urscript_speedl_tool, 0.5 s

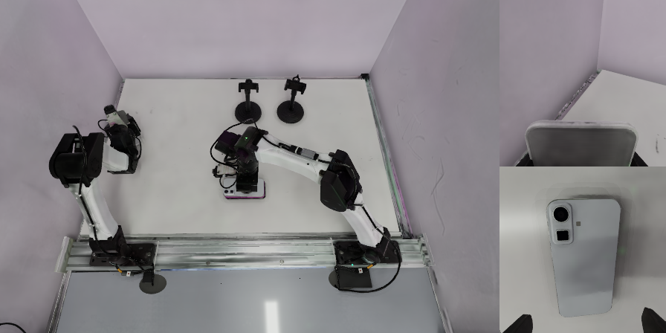R -18 855 379, -4 100 0, 3 0 100, 86. L -511 864 640, -44 18 88, 90 0 44, 63. Camera 948, -1 89 45, 100 1 0

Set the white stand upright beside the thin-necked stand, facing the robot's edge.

speedl(in_tool([-0.064, 0.032, -0.092, -0.14, 0.66, 0.22]), a=5) # right
rq_move(24) # right
speedl(in_tool([0.044, 0.066, -0.007, -0.09, -0.04, 0.03]), a=5) # left
rq_move(195) # left
